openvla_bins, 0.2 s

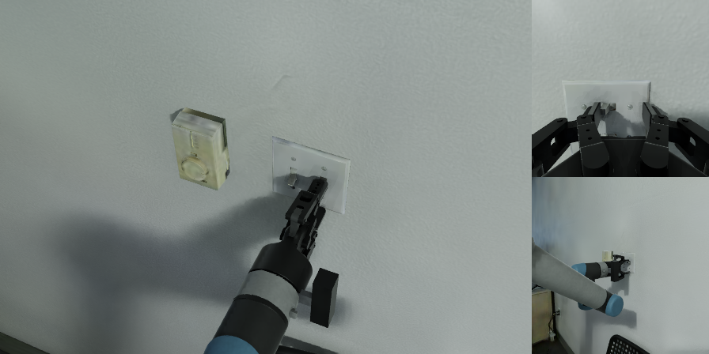R 72 37 1004, 40 -69 61, 1 67 75, 50. Camera 1230, 0 -67 -74

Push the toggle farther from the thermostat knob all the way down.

128 128 128 128 128 128 149
